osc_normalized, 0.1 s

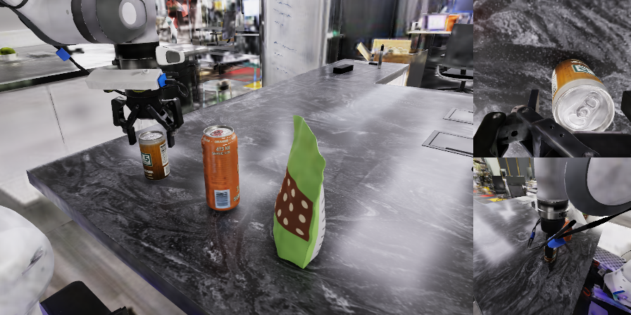R 380 202 82, -3 -1 -100, -51 86 0, 86. Camera 14 -382 372, 66 60 -45, 66 -75 -3

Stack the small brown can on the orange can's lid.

[-0.001, 0.002, 0.004, 0.000, 0.000, 0.000, -0.78]
